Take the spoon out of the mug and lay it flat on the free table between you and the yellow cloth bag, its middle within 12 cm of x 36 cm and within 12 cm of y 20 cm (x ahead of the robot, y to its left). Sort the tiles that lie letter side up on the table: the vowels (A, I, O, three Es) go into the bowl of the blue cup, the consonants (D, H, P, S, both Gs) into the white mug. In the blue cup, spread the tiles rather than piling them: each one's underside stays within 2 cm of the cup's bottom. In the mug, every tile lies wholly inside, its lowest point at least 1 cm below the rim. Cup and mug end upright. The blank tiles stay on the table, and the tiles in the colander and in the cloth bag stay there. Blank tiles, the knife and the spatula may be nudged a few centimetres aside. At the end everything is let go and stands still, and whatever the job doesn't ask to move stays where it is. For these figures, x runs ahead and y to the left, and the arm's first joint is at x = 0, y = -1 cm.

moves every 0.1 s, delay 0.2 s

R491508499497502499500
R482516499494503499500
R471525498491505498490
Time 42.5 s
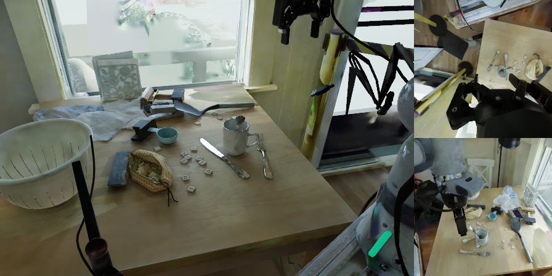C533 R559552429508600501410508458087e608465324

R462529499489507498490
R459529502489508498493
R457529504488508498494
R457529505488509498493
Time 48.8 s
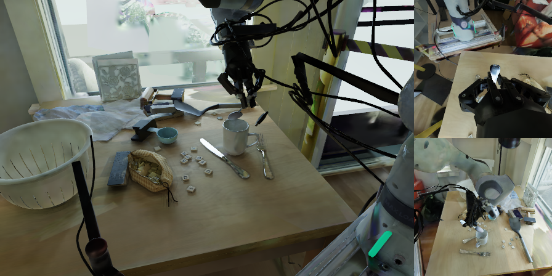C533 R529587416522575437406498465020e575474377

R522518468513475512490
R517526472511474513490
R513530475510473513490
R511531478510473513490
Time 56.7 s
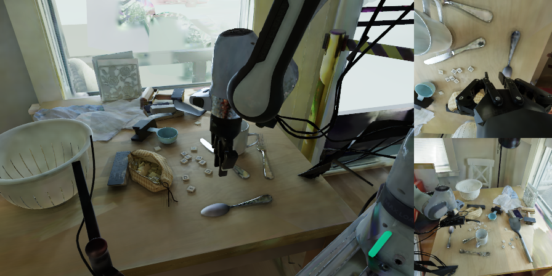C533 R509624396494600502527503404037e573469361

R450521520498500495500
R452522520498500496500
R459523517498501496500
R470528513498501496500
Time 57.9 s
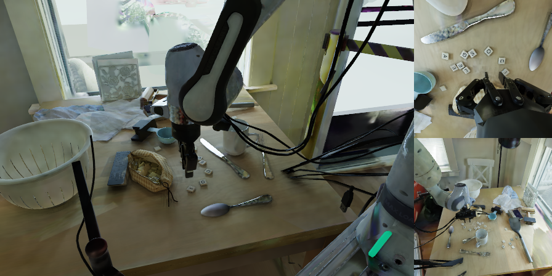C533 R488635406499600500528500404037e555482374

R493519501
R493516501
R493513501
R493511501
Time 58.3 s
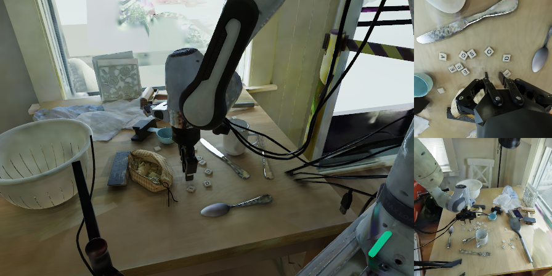C533 R488638406500600500528500404037e553484375

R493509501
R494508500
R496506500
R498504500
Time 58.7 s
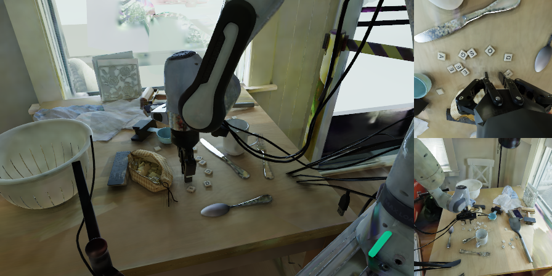C533 R487640406500600500528500404037e552485376

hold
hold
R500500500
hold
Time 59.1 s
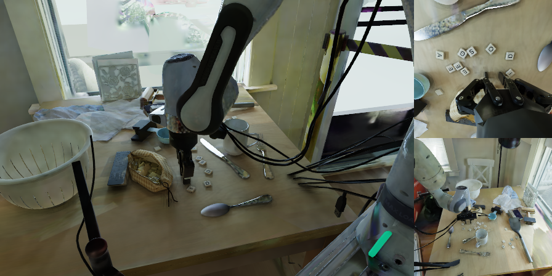C533 R485641406500600500527500404037e551486376

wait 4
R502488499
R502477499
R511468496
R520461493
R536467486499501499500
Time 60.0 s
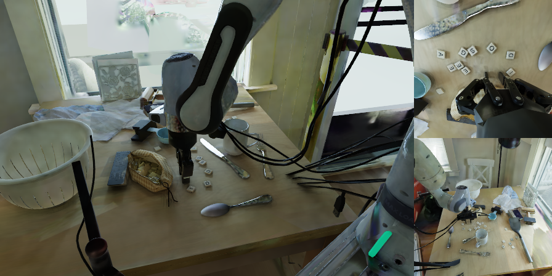C533 R485640407499600500527501404037e552486376

R548476482499502499500
R549484481498502499500
R542494483498503500500
R534500486
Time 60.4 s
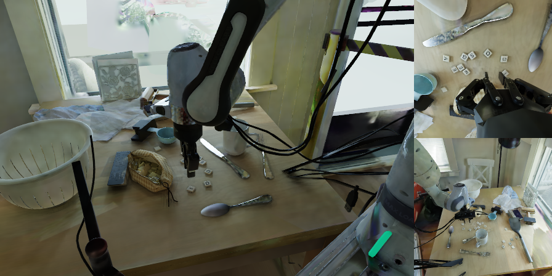C533 R491634405500600501527501404037e556481373

R527504488
R521502492
R515503495
R510503497
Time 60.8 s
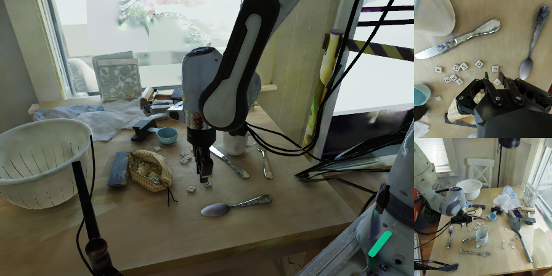C533 R499636401500600500525500403037e559479372

R508505498
R506507499
R506508498
R505509498
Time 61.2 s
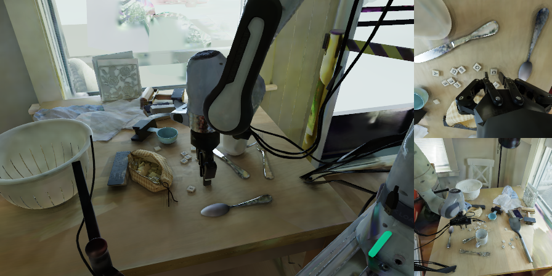C533 R500638401500600500525500403037e558479372

R504507498
R503504499
R502501499
R502499499
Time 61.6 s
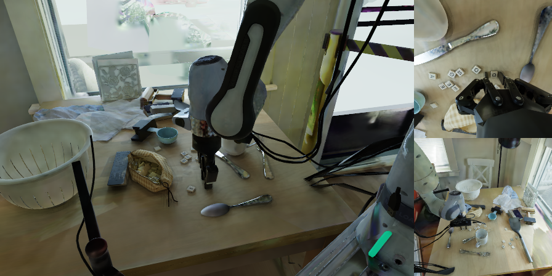C533 R501641401500600500524500403037e557481374

R502499499
R502499499
R502499499
R502499499
R502499499
R502499499
R502499499500501500463
R502500499500501499463
R503500498500500499467
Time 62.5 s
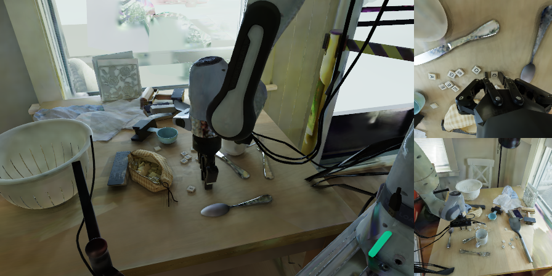C533 R501641401499600500524500403035e557481374

R503501496500500499477
R503501498500500499482
R503501498500500499482
R503488498499500499482
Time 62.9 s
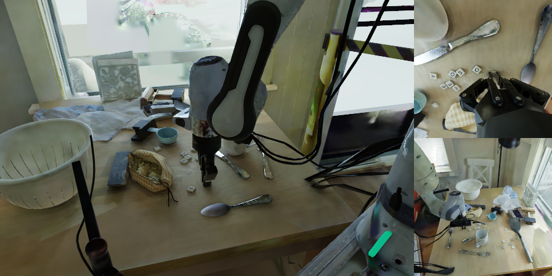C533 R501641401499600500524501403017e557481374

R503476498
R505459502499504499490
R508444505499507499490
R516436519499511499490
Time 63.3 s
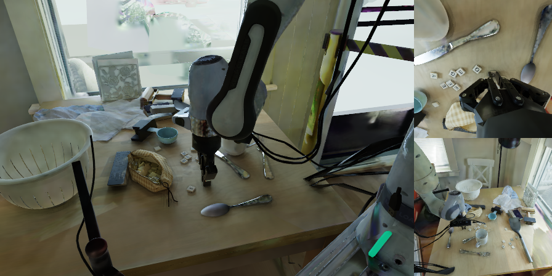C533 R501639401499600501524501403017e558480373

R524435530499512499490
R528444535499511500490
R529455535498509500490
R528465532498508500490
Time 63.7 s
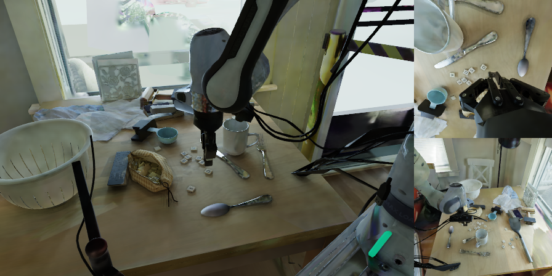C533 R503625408500600502513502401017e567473368

R527472532498508499490
R526476534498508499490
R524478536497508500490
R522481539497507500490
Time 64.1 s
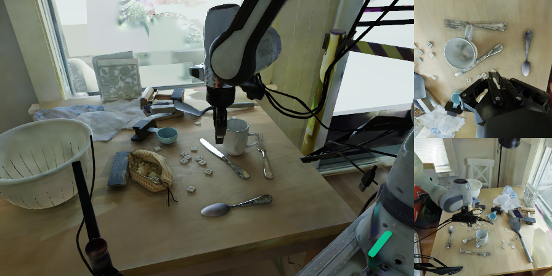C533 R511616420500600502502502400017e575469365

R521484541497507500490
R519487540497507500490
R516496535497506500490
R513505531497506501490
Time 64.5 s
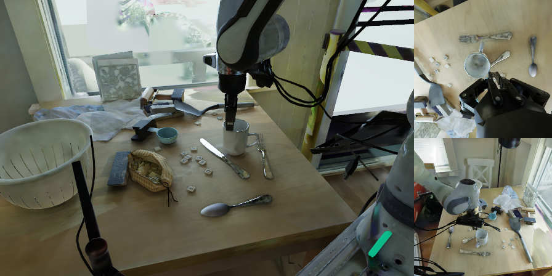C533 R519612431501600503492503400017e578469366

R506518521497504501490
R501525513497502501490
R496527508497500501490
R494522506
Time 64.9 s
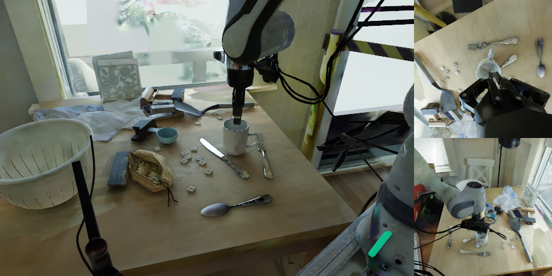C533 R525613439501600502486502401017e578470369

R494518506
R494514507
R495511507
R495510507
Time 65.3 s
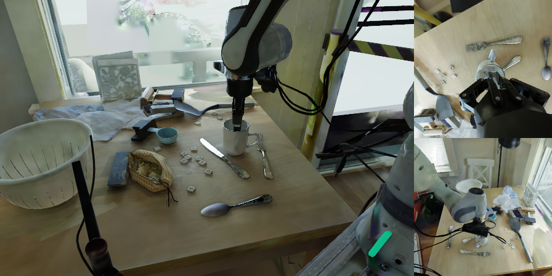C533 R525620439502600501485501401017e575473373

R495509507
R496509507
R496509507
R496507507
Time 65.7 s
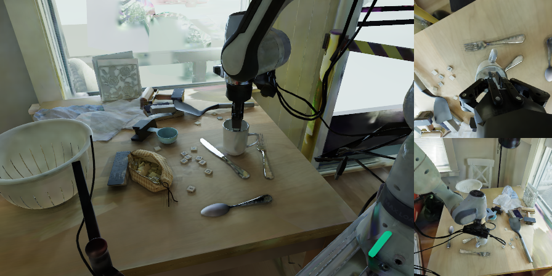C533 R525623439501600501485501401017e573474376

R496504507
R496501507
R496500507
R496499507
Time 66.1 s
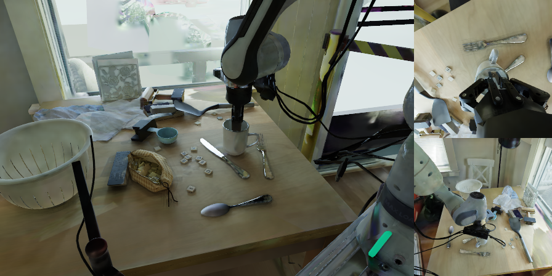C533 R525625439501600501485501401017e572475377

R497500505
R497500502
R498501500
R498500498
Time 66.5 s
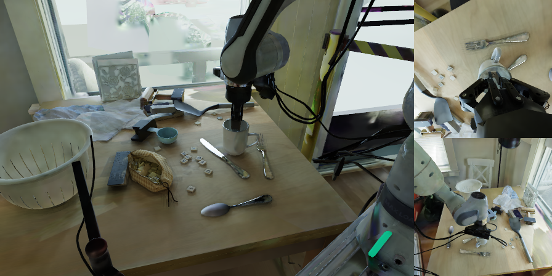C533 R524625441501600501485501401017e572475378

R499500497
R499499497
R500499498
hold
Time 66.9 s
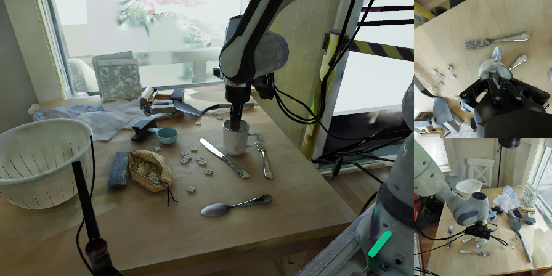C533 R523626441500600500486500401017e572476378

R502499499
R502499499
hold
hold
hold
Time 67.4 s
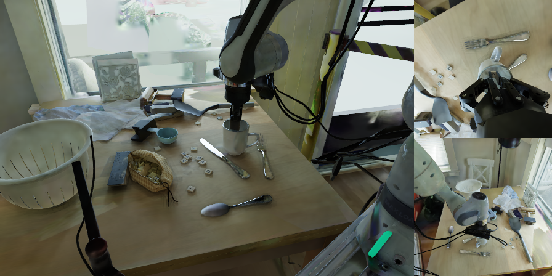C533 R524626441500600500486500401017e572476378

hold
R502499501
R504498502
R504498502500501500514
R503498502500500500512
R502486501500501500512
R501474500
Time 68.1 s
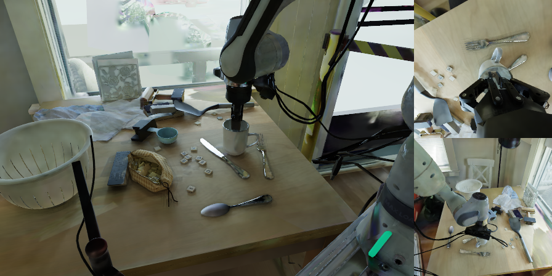C533 R524626441500600500485500401021e573476378

R499459498501504500500
R498449495501506500500
R492453484501507500508
R487460475501508500508
